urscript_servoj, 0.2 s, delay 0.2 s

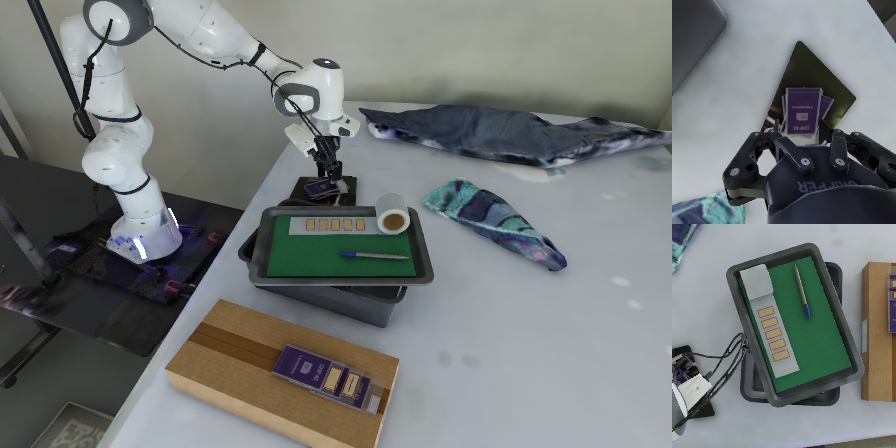R joints 21 4 8 -129 0 133 -18, 463 253 66, -2 -1 -100, -71 70 1, 70. Camera 805 -671 714, -25 73 -64, 95 32 0
servoj([0.3660, 0.0694, 0.1331, -2.2560, -0.0061, 2.3214, -0.3116])
rq_move(53)

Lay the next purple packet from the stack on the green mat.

servoj([0.3694, 0.0537, 0.1399, -2.3031, -0.0156, 2.3728, -0.3047])
rq_move(54)
